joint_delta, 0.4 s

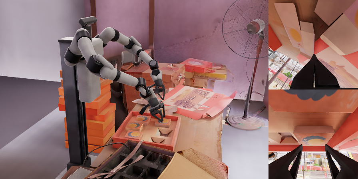R joints -58 37 -74 -83 -79 -23 -35, 537 -131 74, 51 4 -86, -7 100 0, 61. L joints -38 63 -55 -104 -64 -27 -28, 457 191 67, 38 -29 -88, -19 91 -38, 0. Camera 906 -1661 824, -32 88 -34, 94 34 0

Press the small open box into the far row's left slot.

R511494499512486505512499
